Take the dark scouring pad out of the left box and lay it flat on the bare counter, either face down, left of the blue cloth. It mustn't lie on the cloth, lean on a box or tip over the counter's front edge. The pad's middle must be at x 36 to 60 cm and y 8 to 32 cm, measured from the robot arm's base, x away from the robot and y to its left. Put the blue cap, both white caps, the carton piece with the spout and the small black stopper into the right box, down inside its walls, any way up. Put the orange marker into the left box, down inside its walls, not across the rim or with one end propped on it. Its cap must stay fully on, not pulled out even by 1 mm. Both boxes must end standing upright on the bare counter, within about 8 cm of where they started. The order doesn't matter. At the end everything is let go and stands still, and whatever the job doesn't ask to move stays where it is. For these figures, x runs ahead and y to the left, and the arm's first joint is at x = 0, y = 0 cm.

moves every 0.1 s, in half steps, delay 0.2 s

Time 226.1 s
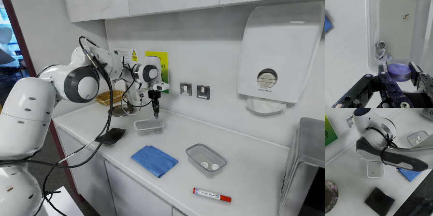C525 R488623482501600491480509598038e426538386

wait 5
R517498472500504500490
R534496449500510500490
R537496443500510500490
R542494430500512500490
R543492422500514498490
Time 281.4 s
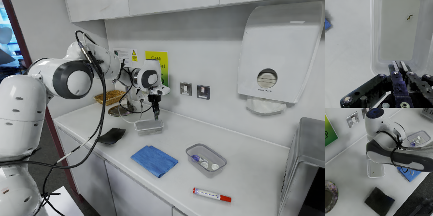C525 R488625479502600500478500598007e425532380

R500502512
R500502510
R501502506
hold
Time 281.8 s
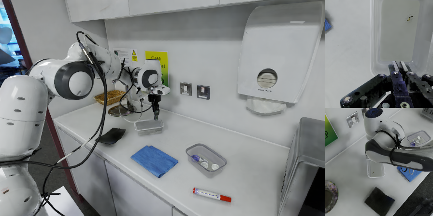C525 R488625479501600499478501598007e425533380

hold
hold
hold
hold
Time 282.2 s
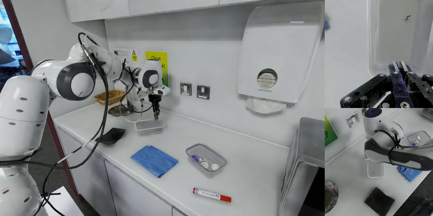C525 R488626480500600500478500598007e426534381

hold
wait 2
R514498474
R533498448
R535498443
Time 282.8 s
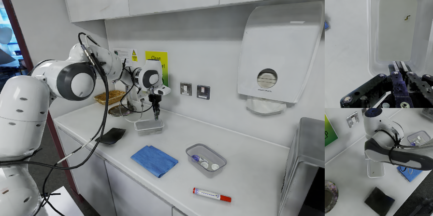C525 R489626480500600500479500598007e426534381

R540496427
R539494419
R540492411
R528492427
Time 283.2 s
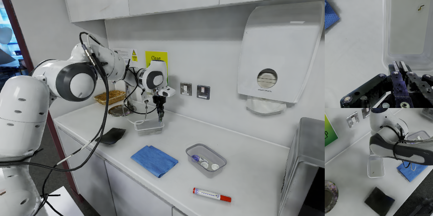C525 R495626473499600499481501598007e428533379

R530492426503494496492
R532494424503494496492
R542496416503494496492
R534496428505496497492
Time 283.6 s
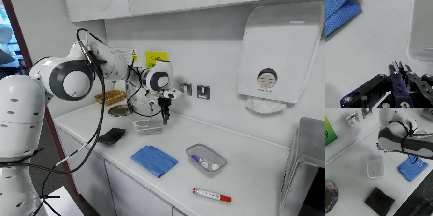C525 R502625463498600498480501598007e429530374

R536496427505496497492
R536496425503496496492
R541494417503494496492
R533494432503494496492
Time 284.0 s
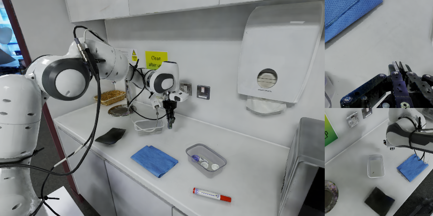C525 R508625453498600499481501598007e429529370

R536494429505494495492
R536496427503494494492
R541496417503496494492
R533496432503496496492
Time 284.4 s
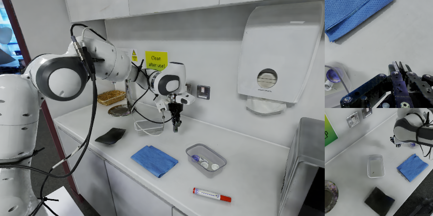C525 R515625443498600499480501598007e430527367

R535494431505496497492
R538494427503494496492
R543494418503494496492
R533496432503494496492
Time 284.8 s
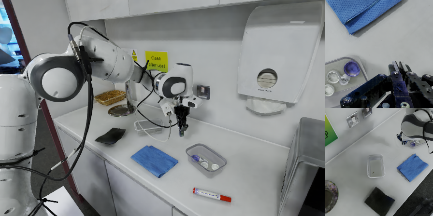C525 R522624433498600499481501598007e431527364

R533496430503496496492
R536494429503496496492
R541494421503494496492
R533494434503494496492
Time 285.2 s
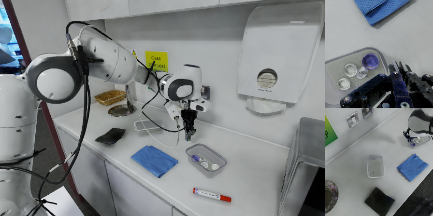C525 R529624423498600499481501598007e432526362

R535494433503494496492
R539494431503494496492
R546494424503496496492
R538494437503496496492
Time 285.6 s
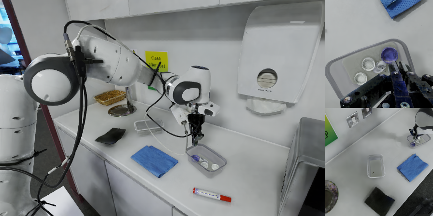C525 R535624413498600499480500598007e434526359

R540512442501496496492
R541528444501494496492
R545540446501494496492
R539536462501494496492
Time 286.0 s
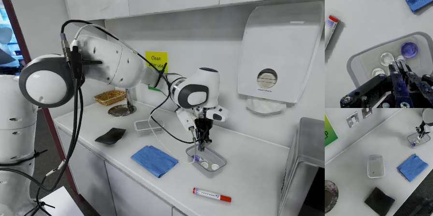C525 R540624403498600500481500598007e435527357

R530544476501494496492
R522546491503494494492
R517546497503496494492
R515544496501496494492
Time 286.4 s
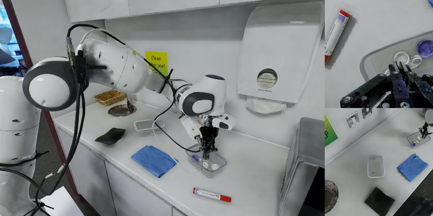C525 R543629397497600499480500598007e438528356

R511538492501496496492
R509528491501496496492
R509524491501496494492
R509522493501496494492
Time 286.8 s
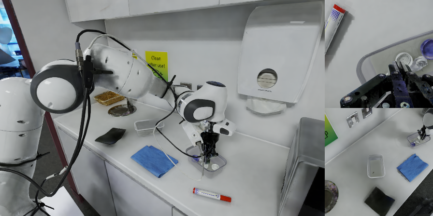C525 R544635397497600500480500598007e440530357

R507522493501494494492
R505522493501494494492
R505520493501494494492
R505518493501496496492
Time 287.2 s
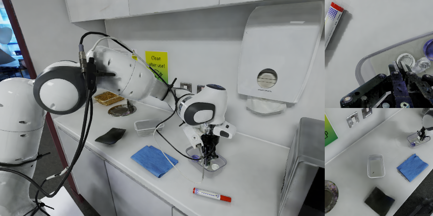C525 R545638397497600500480500598007e441531357

R505514493501496496492
R505510495501496494492
R507508495501496494514
R507506495501496494509
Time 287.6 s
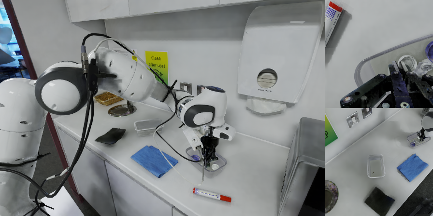C525 R545639397497600499480500598007e442531358

R505506495501496496509
R505506495501496496500
R503506494
R503504494
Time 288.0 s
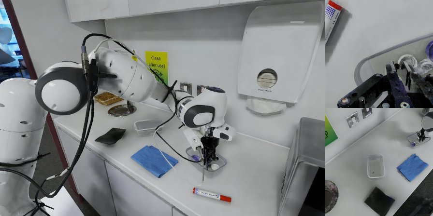C525 R545640397498600500480500598016e442531358

hold
hold
R498498502
R498498502
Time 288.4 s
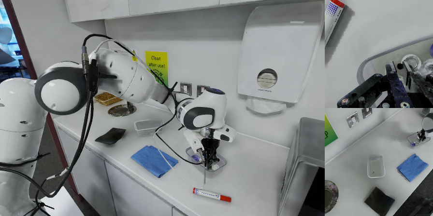C525 R546641396499600500479500598017e442531358

hold
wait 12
R498466500
R498436500
R496406487500506500500
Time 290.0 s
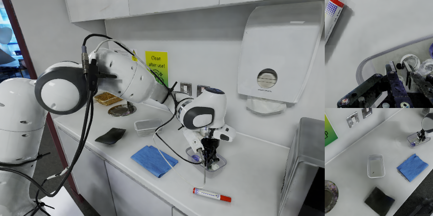C525 R546640396500600500479500598017e441531358

R494388475500512502500
R490412448500526502500
R488444425500538502500
R488478435499534504500
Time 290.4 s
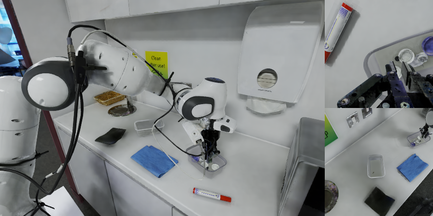C525 R545628394501600501481500598017e437527356

R481504428499538504540
R477514426497544504540
R481512440498538502540
R485508443500536500540
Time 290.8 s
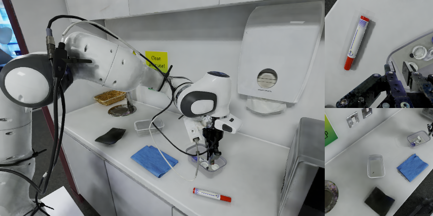C525 R544623384500600501497499600025e433524352

R488504447500534500532
R490504450500532500523
R493504456500530498513
R493504465500526498500
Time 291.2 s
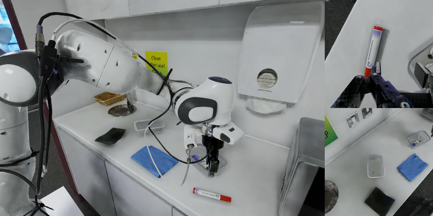C525 R542625375499600500511500599058e431522350

R494502473498522498500
R498502477498518498500
R499500482498516498500
R499502480498516498500
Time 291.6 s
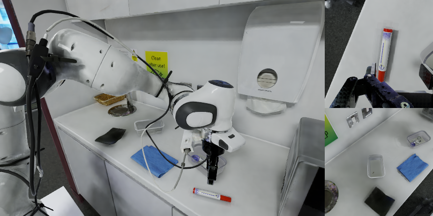C525 R540625368499600501523500597071e429521348

R501502480498516498500
R501502480498516498500
R502500486498512500500
R503498492498510500500
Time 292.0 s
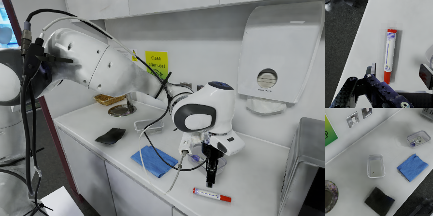C525 R540626366499600501528500596071e429521347

R505498497498508500500
R504498499498506500500
R504498499498506500500
R504498499
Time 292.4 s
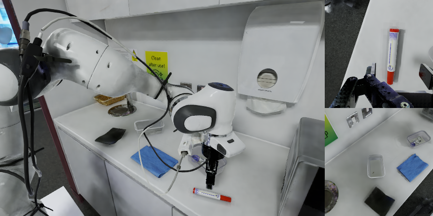C525 R540626364499600501531500595071e428520347

R504498499
R504498499
R504498499
R504498499
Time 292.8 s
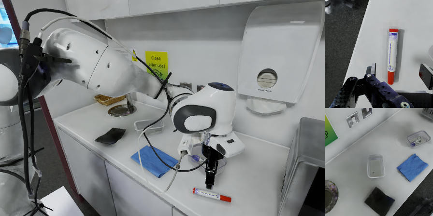C525 R540626364499600501533500594071e428520347

R504498499
R504498499
R502498498
R503500496
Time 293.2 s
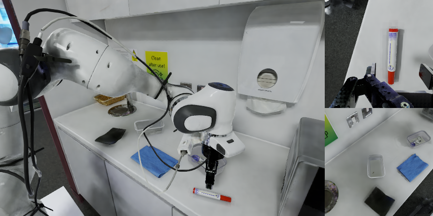C525 R540626364499600501533500594071e428520347

hold
hold
hold
hold
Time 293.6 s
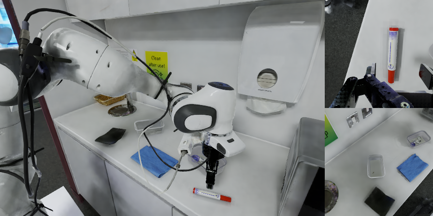C525 R540625364500600500533500594071e428520347

hold
R500516500500500500466
R500528500500500500466
R500542500500498500470
R500552498500498500480
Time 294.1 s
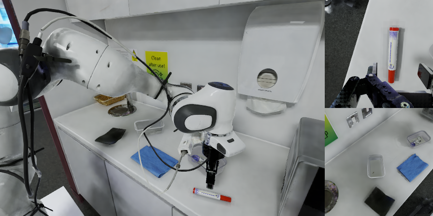C525 R540626364500600500533500594063e429521347

R502574498500498498490
R502590498
R500586500
R500574502
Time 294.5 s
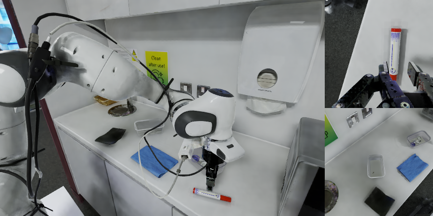C525 R540632364499600499533501594037e431522348

R500550502
R502532502
R500518502
R500512502
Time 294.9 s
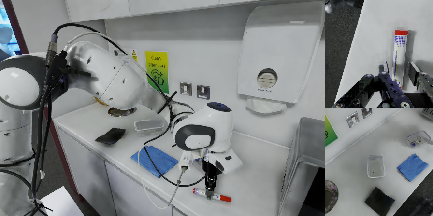C525 R540642364499600498533503594037e435524349

R499510504506500499462
R499510504506500499462
R497510504506498499466
R499510504506498499476
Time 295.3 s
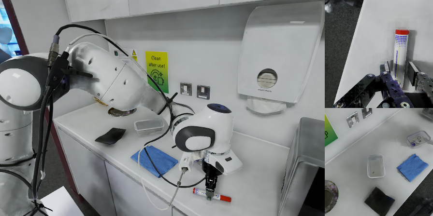C525 R540642363499600498533503594029e435524349

R497510504504498499482
R497510504504498499482
R495510503502498498482
R495510503
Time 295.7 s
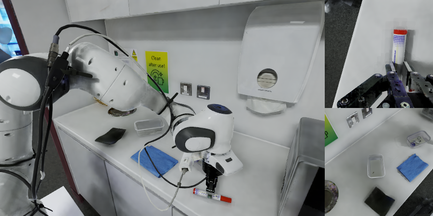C525 R541642364499600499533501594017e435524349

R494510501
R494510501
R494510501
R494504501
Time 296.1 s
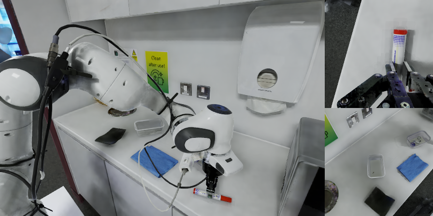C525 R541642364500600500533500594017e435524349

R494496501
R494486501
R494474501
R494450501
R494426501
R492398501
R490380498
R492404497
R493434493
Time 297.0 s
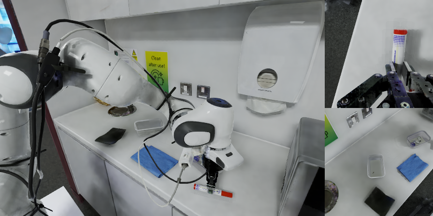C525 R541635365501600501533499595017e432523348

R491466491
R494484489495500505490
R494488489495500505490
R496488489495500505490
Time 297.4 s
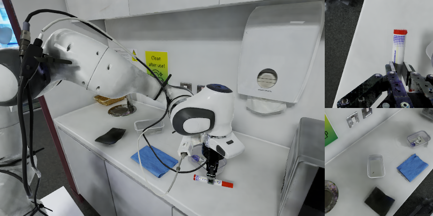C525 R541627365502600502532497595017e428520347

R500486490
R503488492
R503492496
hold
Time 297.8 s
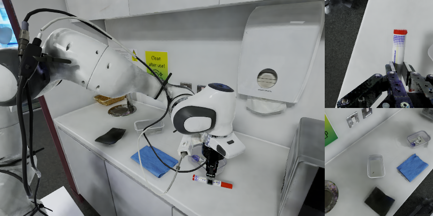C525 R540626364500600501532499595017e428520347

hold
hold
hold
hold
